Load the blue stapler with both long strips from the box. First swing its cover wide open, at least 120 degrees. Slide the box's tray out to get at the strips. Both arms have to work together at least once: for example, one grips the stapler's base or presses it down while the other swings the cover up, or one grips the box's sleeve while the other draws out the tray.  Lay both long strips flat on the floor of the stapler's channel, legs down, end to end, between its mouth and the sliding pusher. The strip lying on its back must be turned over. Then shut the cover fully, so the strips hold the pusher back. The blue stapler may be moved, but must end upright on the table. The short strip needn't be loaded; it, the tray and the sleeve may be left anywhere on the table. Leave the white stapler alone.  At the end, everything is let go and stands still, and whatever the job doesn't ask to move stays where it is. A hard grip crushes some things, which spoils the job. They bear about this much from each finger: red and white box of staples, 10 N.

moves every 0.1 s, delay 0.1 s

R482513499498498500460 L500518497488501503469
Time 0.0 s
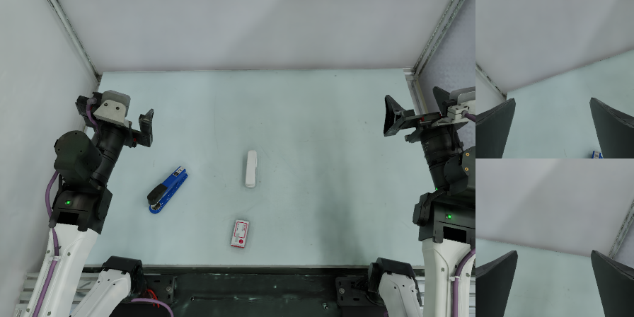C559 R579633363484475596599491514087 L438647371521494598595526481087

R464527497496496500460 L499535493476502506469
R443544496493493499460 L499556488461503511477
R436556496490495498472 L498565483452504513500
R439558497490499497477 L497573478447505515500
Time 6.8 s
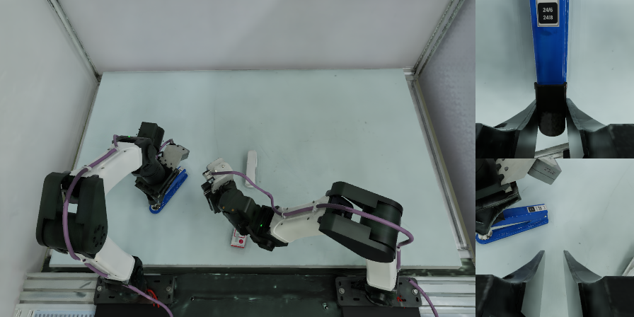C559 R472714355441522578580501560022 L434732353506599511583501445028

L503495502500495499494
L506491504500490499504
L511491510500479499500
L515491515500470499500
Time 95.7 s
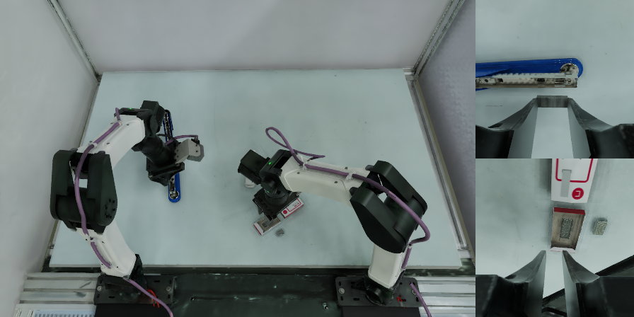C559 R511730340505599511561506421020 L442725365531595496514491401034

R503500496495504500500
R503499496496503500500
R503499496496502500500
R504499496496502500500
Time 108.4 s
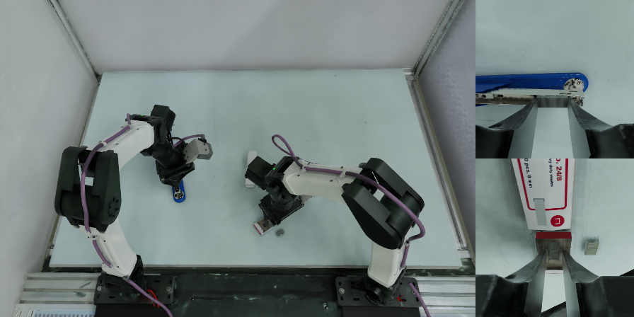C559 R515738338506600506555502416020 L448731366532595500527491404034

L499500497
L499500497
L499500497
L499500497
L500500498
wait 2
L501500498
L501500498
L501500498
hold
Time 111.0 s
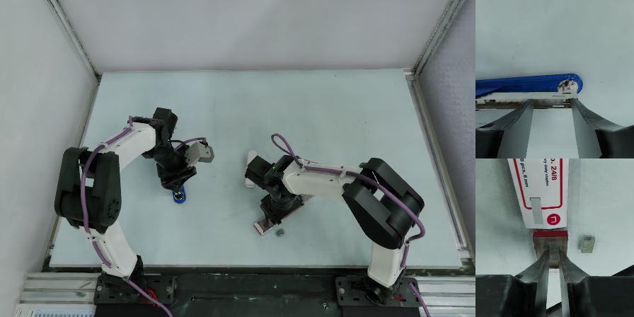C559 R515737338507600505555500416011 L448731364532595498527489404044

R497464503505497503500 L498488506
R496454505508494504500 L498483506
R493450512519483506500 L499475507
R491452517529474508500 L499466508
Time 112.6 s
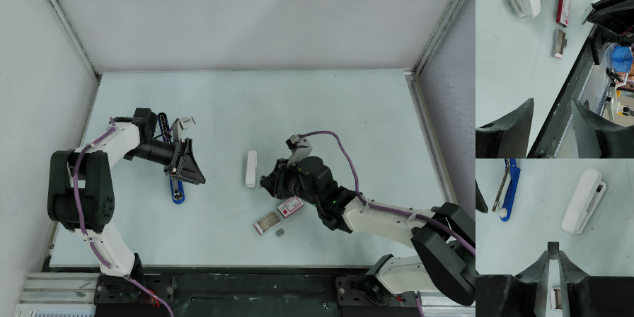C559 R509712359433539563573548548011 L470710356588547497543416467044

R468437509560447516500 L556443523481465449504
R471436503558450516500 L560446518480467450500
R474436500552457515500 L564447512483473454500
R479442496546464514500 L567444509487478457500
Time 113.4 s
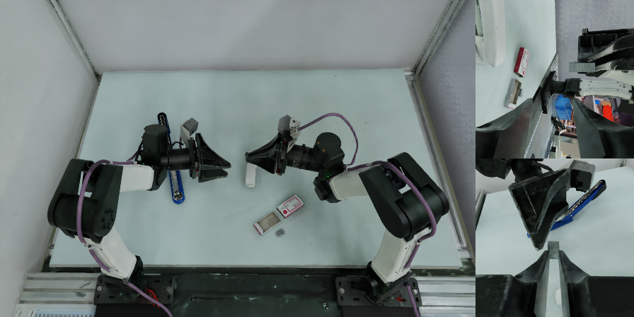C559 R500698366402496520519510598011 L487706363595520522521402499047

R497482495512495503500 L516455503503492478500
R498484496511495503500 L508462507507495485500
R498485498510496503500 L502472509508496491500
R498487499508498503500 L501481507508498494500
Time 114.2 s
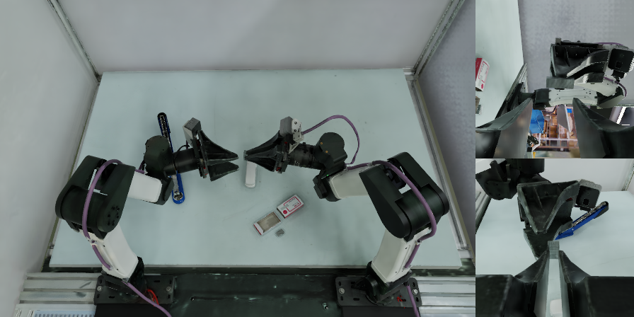C559 R499692365401489513513497599011 L493696363596502529501400504047

R500504501 L501495503505500499500
R500504501 L501496503503500499500
R500504501 L501497502
R500503501 L501497502
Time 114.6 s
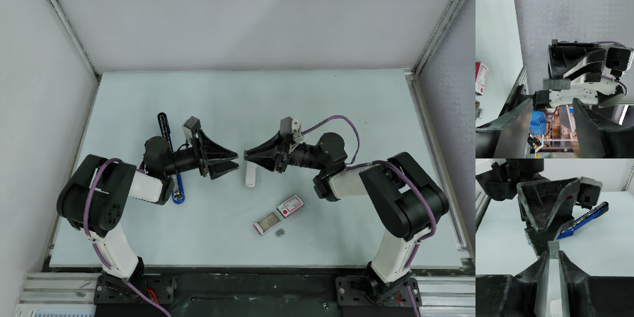C559 R499692365401489513513497599011 L493695364595500530500400500047

R500502500 L501498501
hold
hold
hold
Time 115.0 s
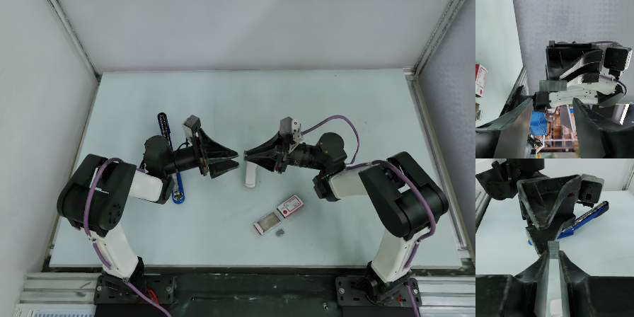C559 R499693365401490513513497599011 L493695364595499530500400499047

hold
hold
hold
hold
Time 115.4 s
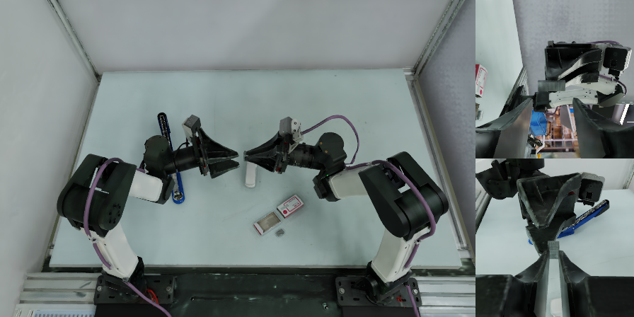C559 R499693365401490513513498599011 L493694364595499530500400499047

hold
hold
hold
hold
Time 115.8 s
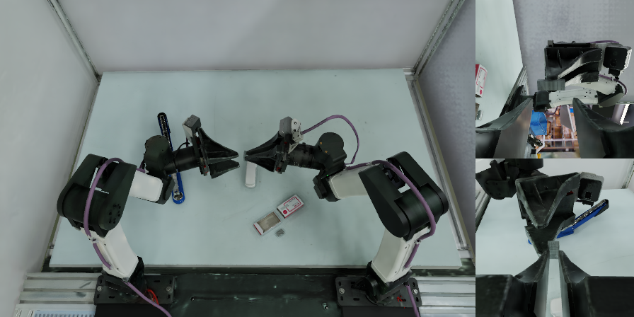C559 R499693365401490513514498599011 L493694364596499530500400499047

L502501502
L504502504
L507502505
L509504506
L509504505
L509504505
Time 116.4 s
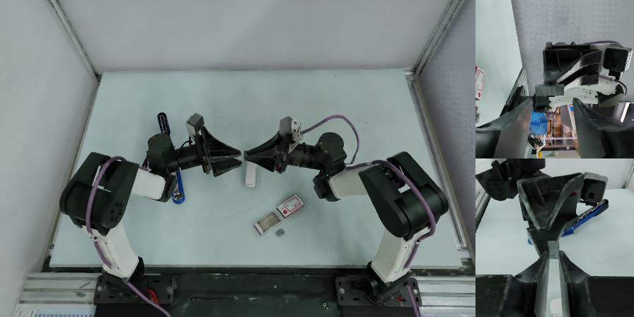C559 R499693365401490513514498599011 L495694365596499528499400498047

L507504505
L505504505
L502504504
L501504504
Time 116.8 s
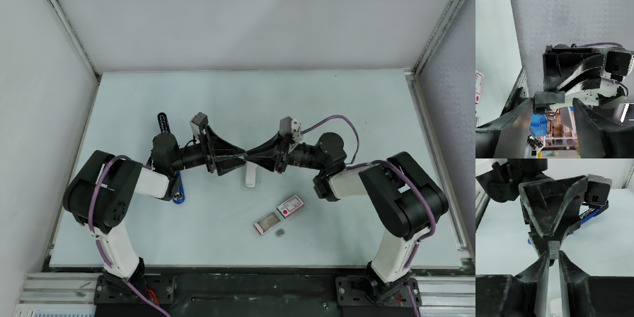C559 R499693365401490513514498599011 L497694365596499528499400498047

L500504503
L500504503
L500504502
L500503502
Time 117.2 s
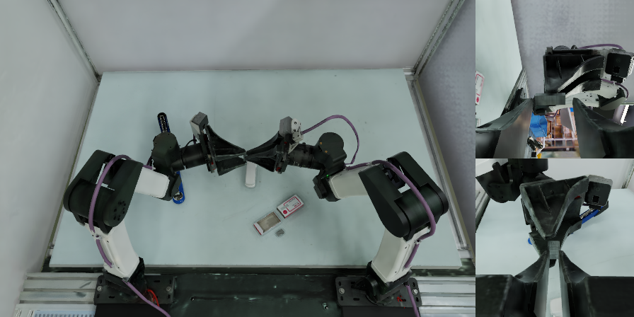C559 R499693365401490513514498599011 L498694366596499529499400498047

L500502501
hold
hold
hold
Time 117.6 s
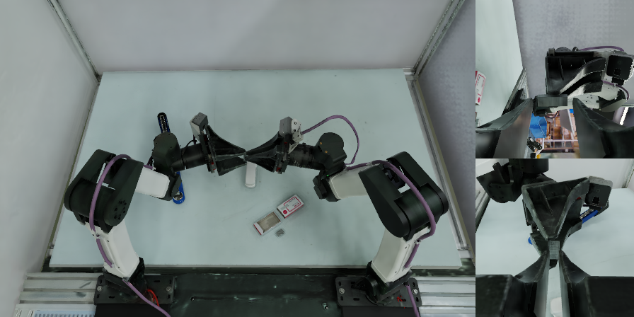C559 R499693365401490513514498599011 L498695366596500530500400499047

L500500500500500500487
L500500500500500500487
L500500500500500500484
R500499500 L500500500500500500493
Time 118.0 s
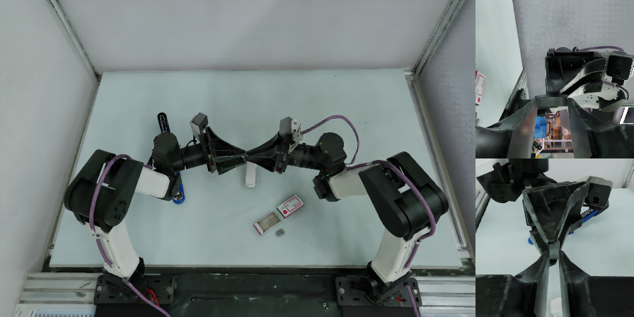C559 R499693365401490513514498599011 L498695366596500530500400499034

L500500500500500500495
hold
R500499500500500500515
R500499500500500500515 L500500500500500500506
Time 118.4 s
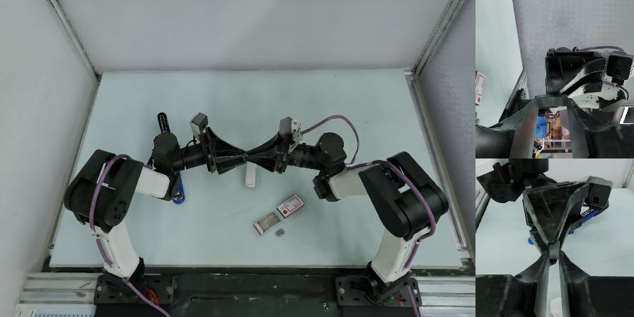C559 R499693365401490513514499599012 L498695366596500530500400499033

R500499500500500500512
hold
R510501499 L494500498
R520502498 L488500496
R531503495 L476503498507507509500
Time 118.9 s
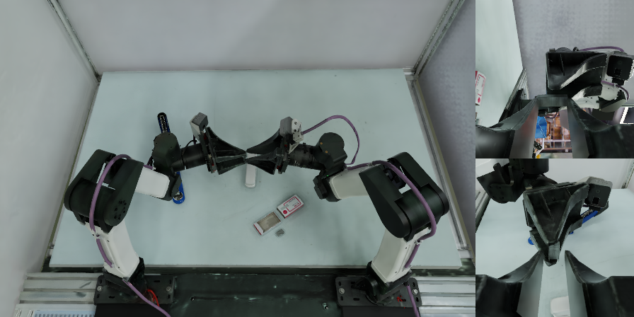C559 R500693365401490514514499599026 L498695366596500530500400499033

R536501493 L466507499513515518500
R511504486500501498500 L453509502521525529500
R486508482500505496500 L447508501527533536500
R458515476498511493500 L442518492527540543500
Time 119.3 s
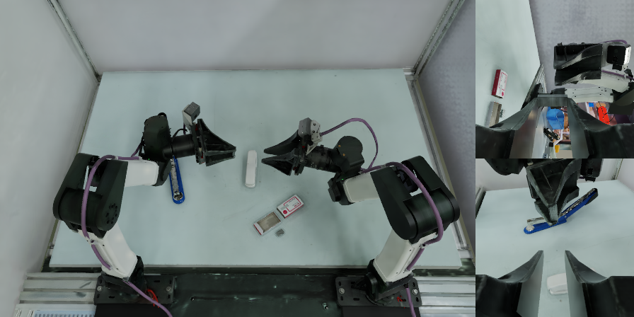C559 R510695365402491519519500598026 L490695372596510524514402487033

R445524478496518491500 L431529487527546550500
R443533485494525489500 L417530486531552557500
R447538494493530487500 L402530485535559564500
R450538499493533486500 L389529482538565571500
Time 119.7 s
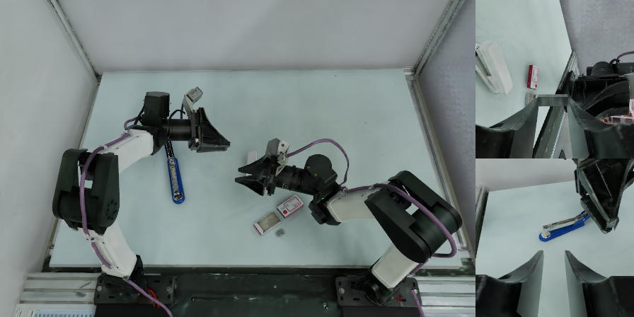C559 R491698352403497526526502597026 L485699378594530515533411469033

R450537502493535485500 L379526476540572577500
R449537505494534486500 L372525471540577581500
R451537504495533486500 L368526468537579583500
R459543508495529488500 L376536466529573576500
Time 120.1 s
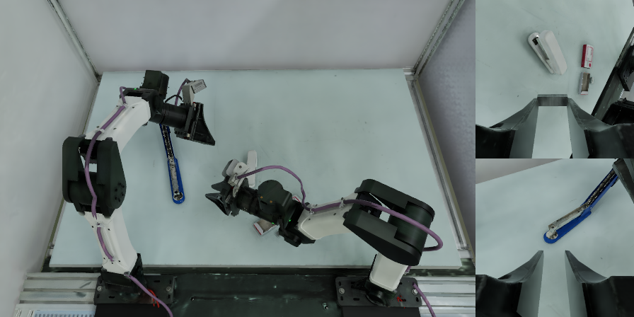C559 R472707346413511548548503588026 L472705384577563510555442440033

R466547511495526490500 L389546468522565567500
R476548516496519493500 L415553473511550550500
R482548517497514495500 L444556479503532532500
R487539515499508498500 L470545484499517516500
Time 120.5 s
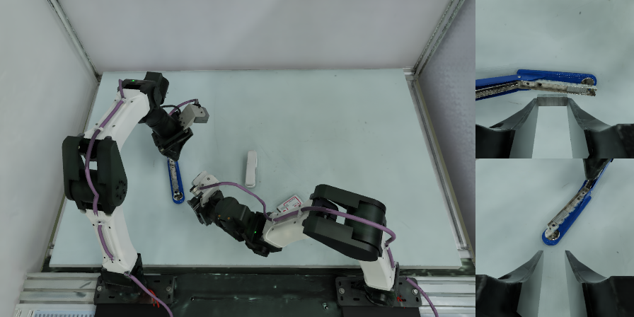C559 R461719347426522564565501576026 L447717379534594500537486408033

R487530512500505500500 L486536492500509507500
R489514508501502503500 L493524496500505502500
R489502506501501505500 L497516495
R490495505501501506500 L498510492
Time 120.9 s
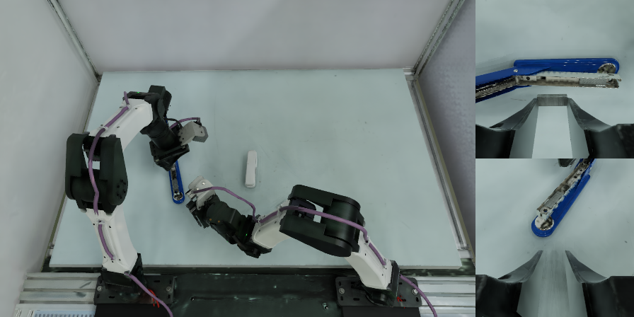C559 R460730350430527567569498573026 L441726378524597499528492405033

R490495503501501505500 L498509489496501500500
R491496503501501505500 L498509487495500500500
R492497503501501504500 L498509486495500500500
R494499503501501503500 L498507488495500499500
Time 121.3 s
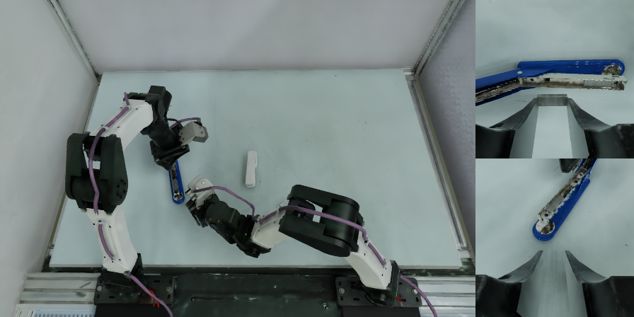C559 R459729350430525567569499572026 L441727378524597499528492404033

R496501502 L499504492497500499500
R498501501 L500501496
L501500496
L502500498
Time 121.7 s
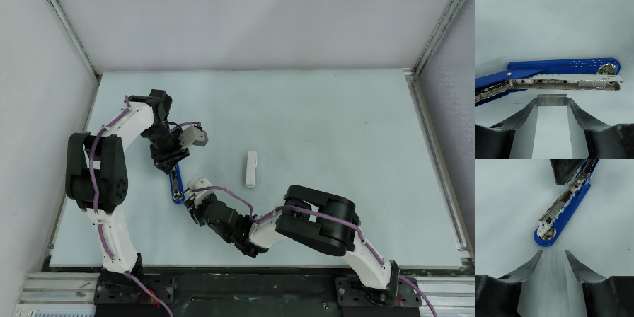C559 R457729351430523568570500572026 L441729376523597497527490404033

L502499499
L502499499
hold
hold
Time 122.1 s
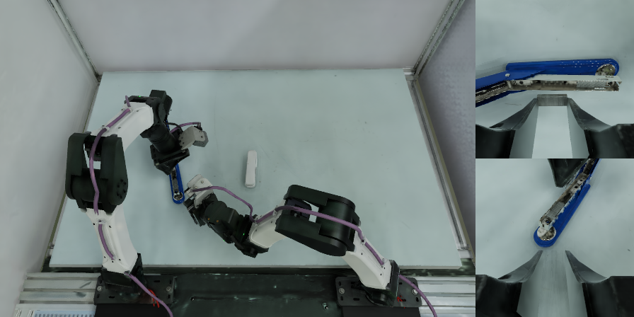C559 R457729351430522568570500572026 L441729376524597496527490404033

hold
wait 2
R494501501500499500500 L504501501
R487502502500498500500 L508503501
R484505506 L509505502
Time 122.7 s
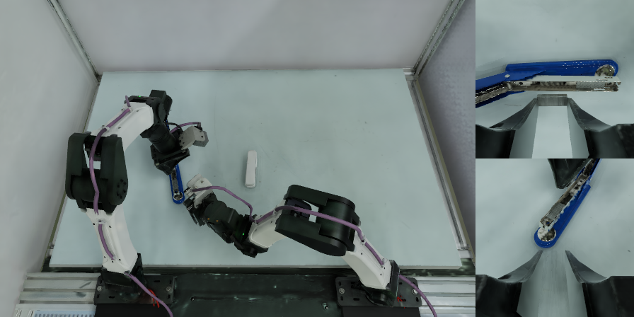C559 R456728351430522568570501572026 L442729376525597496527489404033

R486511507 L509506501
R491515506499498497500 L508506501
R494515503498497496500 L506506502
R497512502498497497500 L504505502
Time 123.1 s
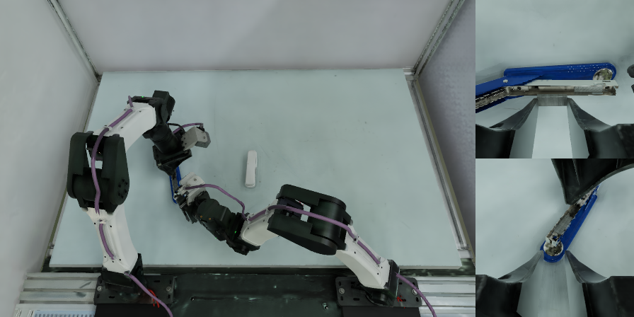C559 R451729354430520568570502572026 L443729375525597496526489404033

R499508500499497497500 L503504502
R500507498499497497500 L503504501
R500507497499498497500 L503504501
R500507497499498497500 L503504501
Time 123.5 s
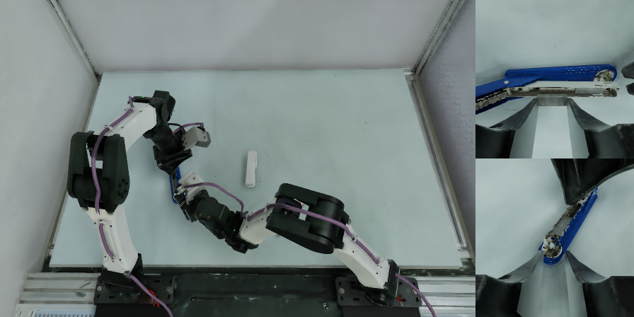C559 R451730354430520568570502572026 L443730376525597496527489404033

R500507497499498497500 L502503500
R500506497499498498500
R499505498
R499503498
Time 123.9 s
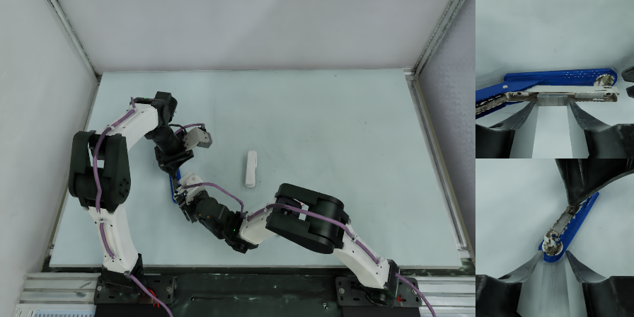C559 R451731354429522567569501572026 L444731376525597496527489404033

hold
hold
hold
hold
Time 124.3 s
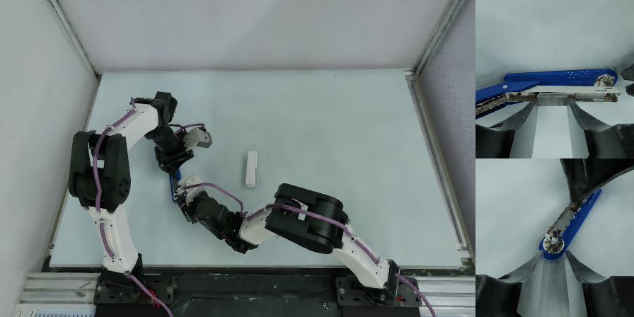C559 R451732354429523566568501573026 L444731376525597496528489405033

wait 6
R497500503 L498499500
R495502506 L496499500
R492504508 L497499500
R493509509 L497499499
R496510508 L498499499
R498510505 L497499499
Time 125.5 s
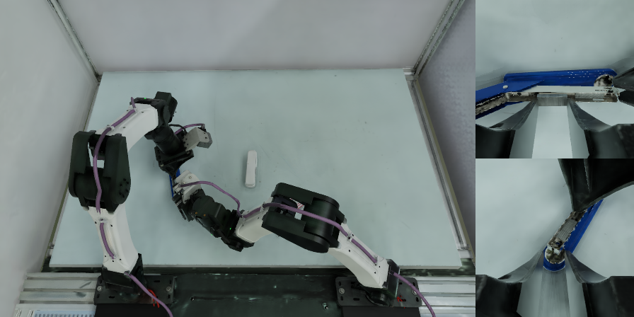C559 R448731356429521567569502573026 L444731376525597496528489405033

R500507502 L497499500
R500505501 L498499500
R500504500
R501504500 L499498501
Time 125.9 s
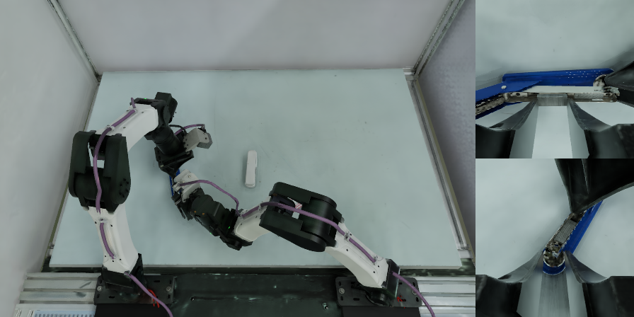C559 R448732357429522567569502573026 L444731375525597496527489405033

R501505500 L499498501
R501505500 L499498501
R501505500 L499498501
R501504501 L499498500
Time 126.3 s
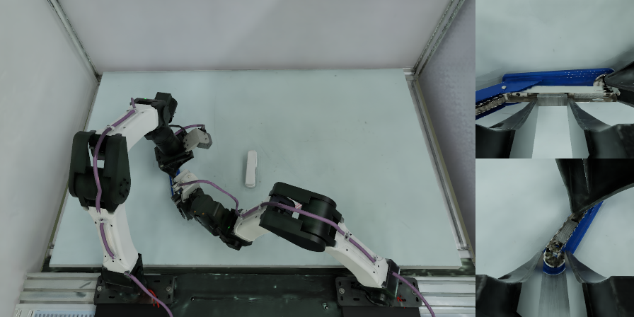C559 R447733357429522567569502573026 L444731375525597495527489404033

R501502501 L499498500
hold
hold
hold
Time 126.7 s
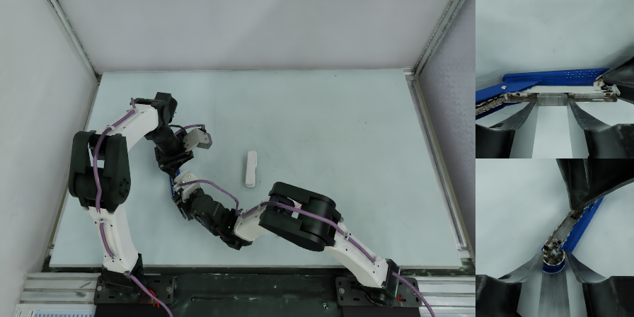C559 R448734357429523566569501573026 L444731375525597496527489404033

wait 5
L500501500
L500502500500501500500
L500503500
L500504500
L500505500
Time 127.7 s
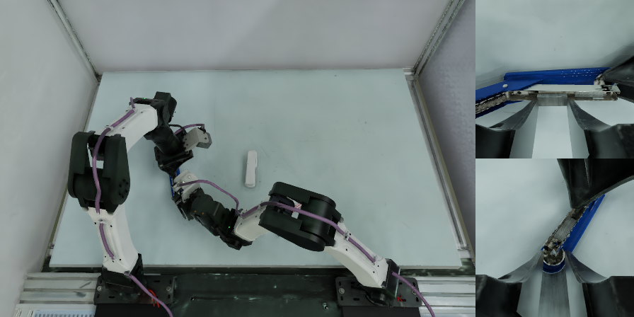C559 R448734357429523566568501573026 L444730376525597496527489404033

L500505500
L500505500
L500504500
L500504501
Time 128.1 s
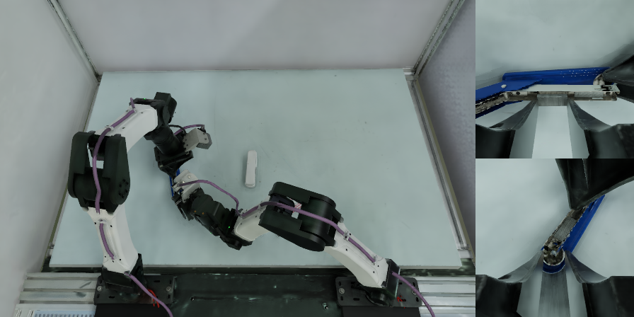C559 R448734357429523566568501573026 L444731375525597496526489404033

L501504502
L501503502
L501503502
L500503501
L500503501
